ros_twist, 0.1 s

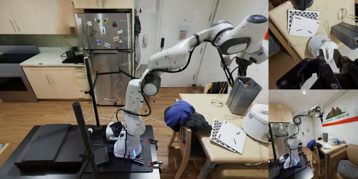R -3 -612 670, 30 -39 -87, 80 -39 45, 26. Camera -669 11 1017, 84 -3 -54, -3 -100 0

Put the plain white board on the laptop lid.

twist: {linear: {x: -0.032, y: -0.054, z: -0.142}, angular: {x: -0.03, y: -0.14, z: -0.04}}
gripper: {position: 0.027}
